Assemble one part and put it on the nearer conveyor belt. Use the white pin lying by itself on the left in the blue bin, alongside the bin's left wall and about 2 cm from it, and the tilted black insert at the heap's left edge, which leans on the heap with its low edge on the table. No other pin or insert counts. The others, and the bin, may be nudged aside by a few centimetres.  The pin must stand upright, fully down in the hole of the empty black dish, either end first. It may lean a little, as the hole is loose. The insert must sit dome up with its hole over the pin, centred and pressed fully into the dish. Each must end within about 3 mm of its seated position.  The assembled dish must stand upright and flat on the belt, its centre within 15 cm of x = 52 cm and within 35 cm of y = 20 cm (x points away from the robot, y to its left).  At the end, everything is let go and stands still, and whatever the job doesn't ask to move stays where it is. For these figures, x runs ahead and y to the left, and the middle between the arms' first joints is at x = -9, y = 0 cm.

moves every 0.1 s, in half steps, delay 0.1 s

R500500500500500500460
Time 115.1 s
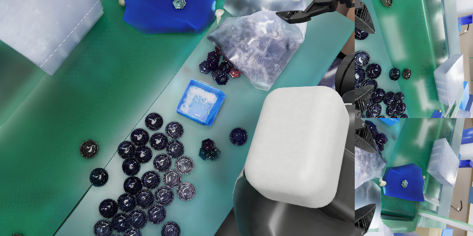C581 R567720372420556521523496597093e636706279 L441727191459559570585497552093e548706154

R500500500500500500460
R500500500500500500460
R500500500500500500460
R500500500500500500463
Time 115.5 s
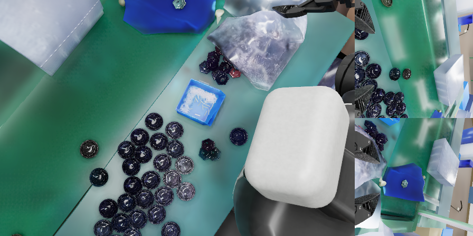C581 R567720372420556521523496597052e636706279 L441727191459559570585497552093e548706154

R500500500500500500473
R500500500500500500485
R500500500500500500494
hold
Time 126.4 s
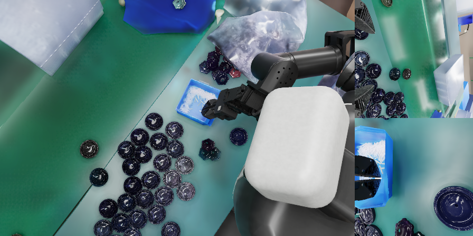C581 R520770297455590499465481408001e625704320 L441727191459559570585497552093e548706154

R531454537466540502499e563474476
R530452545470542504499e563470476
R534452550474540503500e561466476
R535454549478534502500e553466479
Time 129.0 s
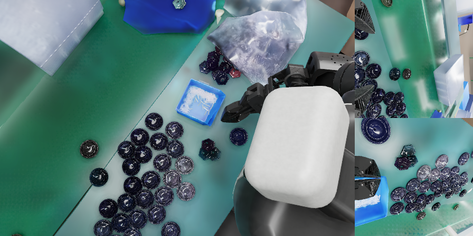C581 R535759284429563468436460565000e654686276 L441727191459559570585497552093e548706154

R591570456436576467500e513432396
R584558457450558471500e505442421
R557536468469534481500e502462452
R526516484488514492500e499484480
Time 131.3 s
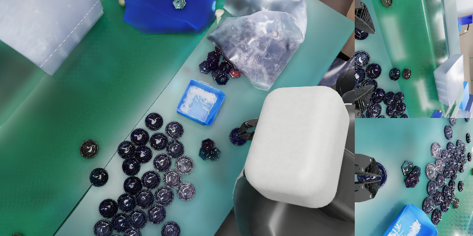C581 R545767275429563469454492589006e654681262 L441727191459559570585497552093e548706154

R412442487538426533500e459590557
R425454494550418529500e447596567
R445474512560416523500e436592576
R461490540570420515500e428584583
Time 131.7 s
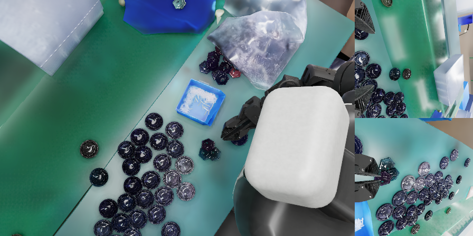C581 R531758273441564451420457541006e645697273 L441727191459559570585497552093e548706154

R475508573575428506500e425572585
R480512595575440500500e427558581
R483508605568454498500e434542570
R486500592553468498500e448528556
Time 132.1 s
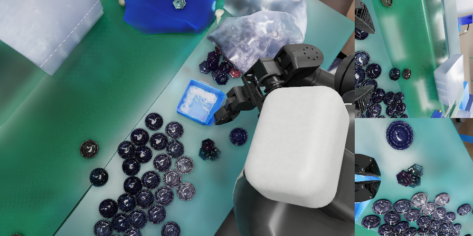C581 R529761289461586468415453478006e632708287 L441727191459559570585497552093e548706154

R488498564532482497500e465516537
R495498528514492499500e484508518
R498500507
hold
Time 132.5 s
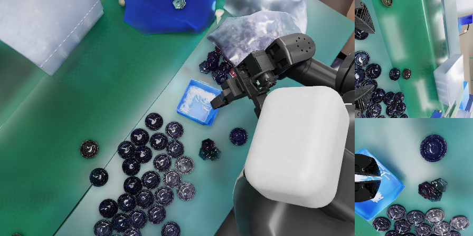C581 R527761297464590477416458465006e627711293 L441727191459559570585497552093e548706154

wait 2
R497504497504496499500e497502505
R491516492513486497500e486504517
R483528488527472495500e474508532
R480540491542460494500e466508544
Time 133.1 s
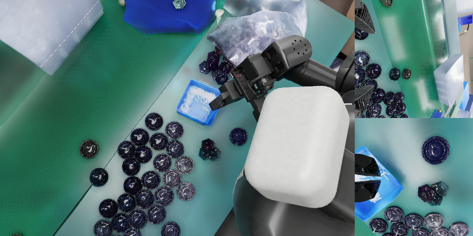C581 R526763297467593482419462456006e625712295 L441727191459559570585497552093e548706154

R479542494549454493500e461506550
R481538502550454495500e461504550
R485530510549458496500e466500546
R489522512539466497500e472498539
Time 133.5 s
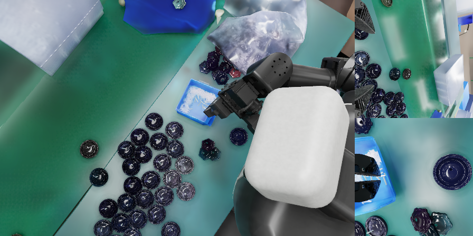C581 R522772299473596510438491422006e618713304 L441727191459559570585497552093e548706154

R492512506524478498500e482498525
R497506503510492500500e490500510
hold
hold
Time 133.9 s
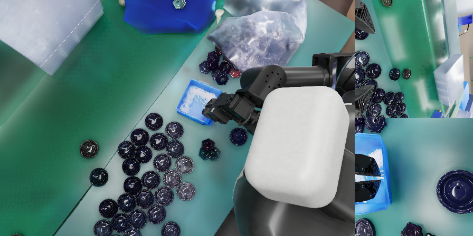C581 R521773299472594518446500416006e615713308 L441727191459559570585497552093e548706154

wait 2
R500504500
R500508500
R502508499
R502506499
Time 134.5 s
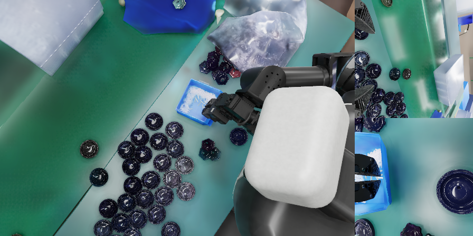C581 R521774299472594518446500416006e615713308 L441727191459559570585497552093e548706154

R503508497
R502508499
R502506499
R503506500
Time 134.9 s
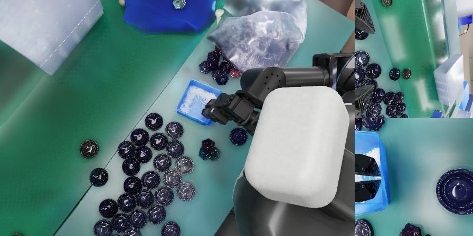C581 R521775299472594518446500416006e616713308 L441727191459559570585497552093e548706154

R502502499
hold
R502502499
R502502499
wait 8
R504502499
R506500498
R507500496
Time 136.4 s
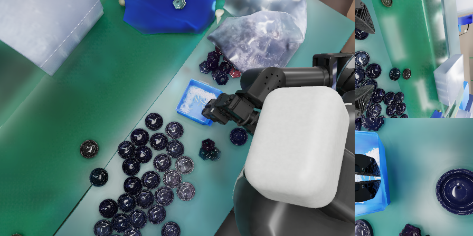C581 R521775299472594518445499416006e616713308 L441727191459559570585497552093e548706154

R507502496
R506502498
R504502499
R504502499
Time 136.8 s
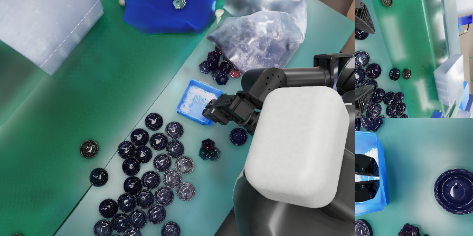C581 R522775299472594518445499416006e616713308 L441727191459559570585497552093e548706154

R504502499
R504502499
R504502499
R504502499
R504502499
R504502499
R504502499
R504502499
R504502499
R504502499
R504502499502498499495
R504502499502498499495
R503502497
R503502497
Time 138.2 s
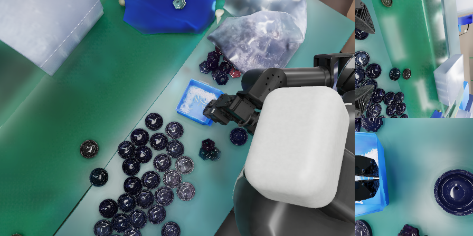C581 R522775299472594518445500416002e616713308 L441727191459559570585497552093e548706154

R503502497
R503502497
R503502497
R503502497
R503502497
R503502497
R503502497
R503502497
R503502497
R503502497
R503502497
R503502497
R503502497
R503502497
R503502497
R502498496494504499499e502500499
R498490494486516501499e508500494
R493478495473534505499e513500487
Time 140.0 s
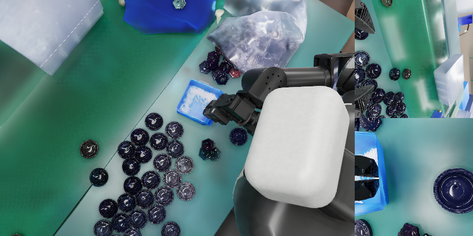C581 R522775298473595516443497418002e617712308 L441727191459559570585497552093e548706154

R490464500461552506499e520498481
R490454510451564507499e525498477
R494450518447570505499e530496473
R505448527444574502499e531494472
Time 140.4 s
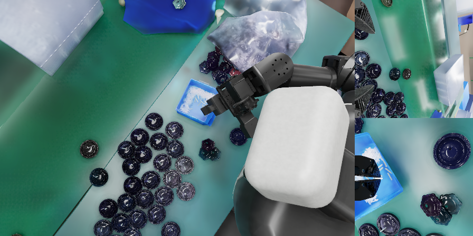C581 R520768298472596496418474450002e621712304 L441727191459559570585497552093e548706154

R513450531442572499499e533492470
R521454535445568496499e531492472
R525458534449562495499e530490473
R527464527456550494499e526490476
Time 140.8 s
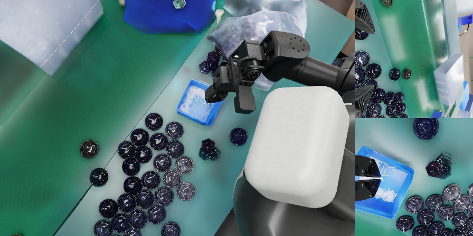C581 R523759303466590472406467509002e626711299 L441727191459559570585497552093e548706154

R523472522468536496499e520492481
R514480514482522500499e513494487
R505490506493510501499e506498495
R500494503
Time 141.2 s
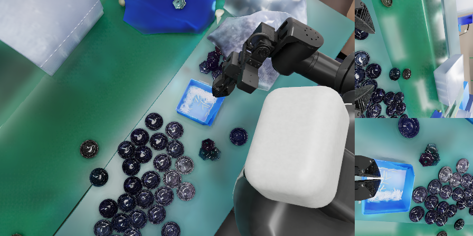C581 R527755306461584463410474536002e630709295 L441727191459559570585497552093e548706154

R497494500
R497494500
R498494501
R497496503
R498496501
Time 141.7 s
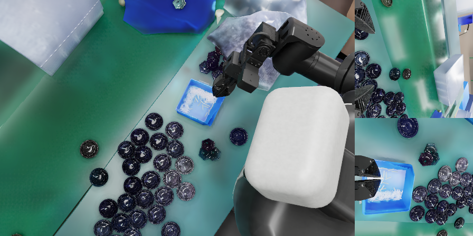C581 R527755306460584463411474537002e630709295 L441727191459559570585497552093e548706154

hold
hold
hold
hold
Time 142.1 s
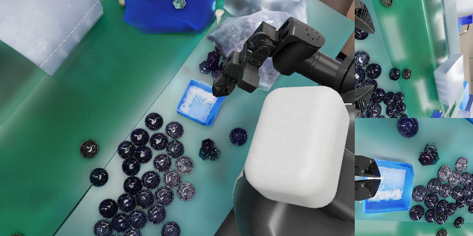C581 R527754306460584463411474537002e631709294 L441727191459559570585497552093e548706154

R502504493498500501499e503498497
R504516473490504503499e516492482
R511530444479510507499e532484460
R520542421469518510499e550472441
R533546405462526511499e561458426
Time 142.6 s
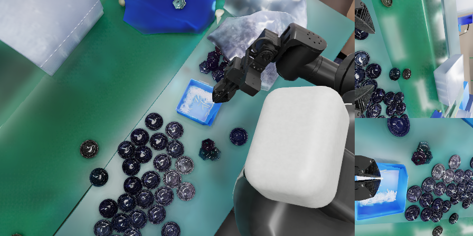C581 R527757299453578458415473544002e635706290 L441727191459559570585497552093e548706154

R546544405460536508499e566444420
R556540414460544505499e566430417
R565536428461548503499e561420421
R572532446466552500499e554416427
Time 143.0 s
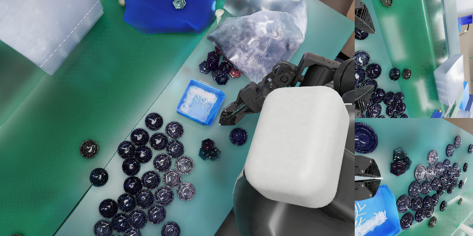C581 R534764283435561454433482572002e647695275 L441727191459559570585497552093e548706154

R577530462472552495499e545416435
R575526474478546492499e533422446
R565520485485536491499e523438462
R544512490492522494499e514460476
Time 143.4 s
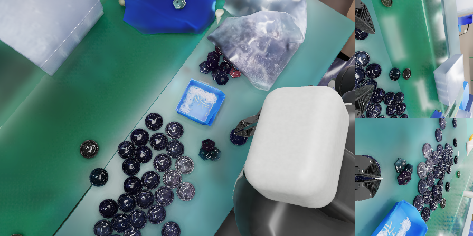C581 R548769277422555471464498593002e655680263 L441727191459559570585497552093e548706154

R521506493497508497499e505482491
R506502498
hold
hold
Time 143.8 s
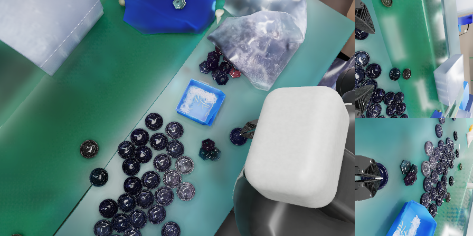C581 R550770276421556473468500595002e656677261 L441727191459559570585497552093e548706154

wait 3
R500504500
R500506500
R497508500e513500541
R497506500e518498550
R499506496
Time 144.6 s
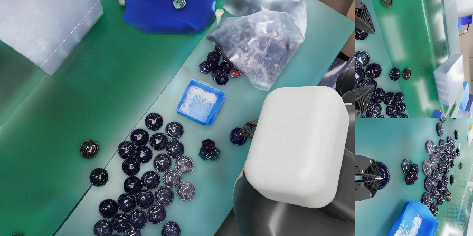C581 R551771277421556474468499595001e657677264 L441727191459559570585497552093e548706154

R497506497
R494504499
R494504499e505502525
R496504498e507502528
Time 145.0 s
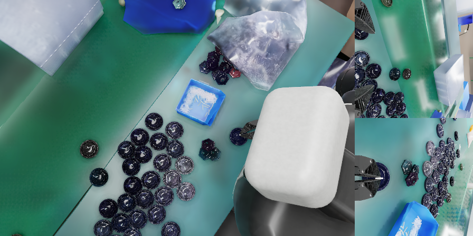C581 R550772276421556474468500595001e658677268 L441727191459559570585497552093e548706154

R495502497
R495500497
R496500498
hold
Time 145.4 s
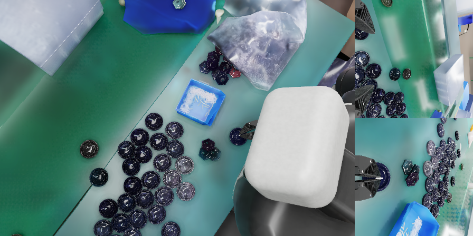C581 R550772276422556473468500595001e659677271 L441727191459559570585497552093e548706154

hold
R500502500498500501499
R503502500498500504499
R504502502495500509499
R504504502495500512499
R505506503496500514499
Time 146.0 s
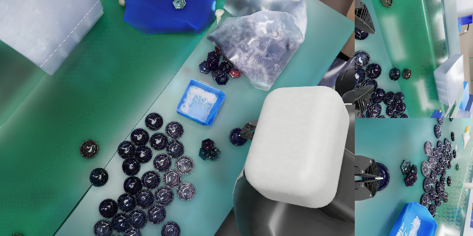C581 R550772276419551472468500595001e659678272 L441727191459559570585497552093e548706154

R504504502494500515499
R503504503494500515499
R503504500494500515499
R503502500496500508499
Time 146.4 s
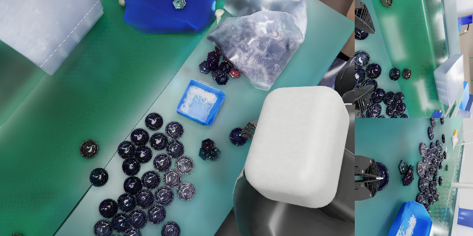C581 R550772276413540471468500595002e657683274 L441727191459559570585497552093e548706154

R503504500
hold
hold
R500500500500500500514
R500500500500500500510
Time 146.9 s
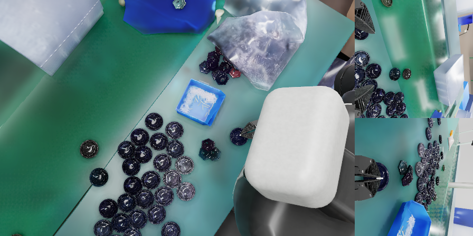C581 R551772276413539470468500595002e656684275 L441727191459559570585497552093e548706154

R500500500500500500507
hold
hold
hold
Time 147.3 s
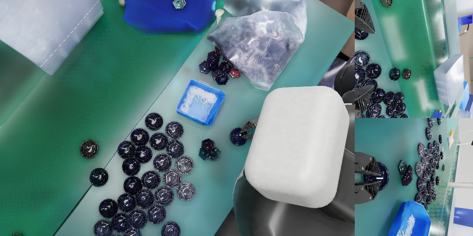C581 R551772276413539470468500595010e656684275 L441727191459559570585497552093e548706154

hold
R500494500500500500514
R500486500500500500514
R500488500500500500539
R500494500500500500533
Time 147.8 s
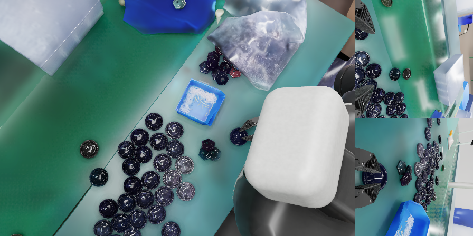C581 R551771276413539470468500595024e656683275 L441727191459559570585497552093e548706154

R501498502500500500523
R501498502500500500509
hold
hold
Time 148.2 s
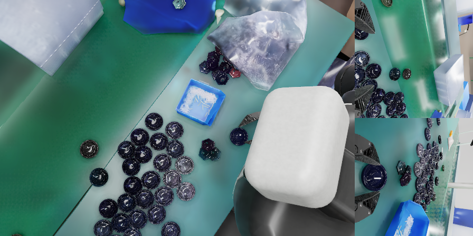C581 R551771276413539470468500595051e657683275 L441727191459559570585497552093e548706154

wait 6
R497498497504492499500e501502504
R491490492516472500500e500504518
R488482495533450499500e501506536
R489480515549434496500e501508551
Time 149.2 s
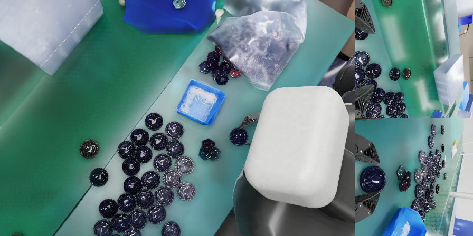C581 R551770274418543461454494589051e657683278 L441727191459559570585497552093e548706154

R498484541563428492500e500508562
R503486576574430486500e498506567
R505482603577440483500e495504563
R499472618571454485500e493502558
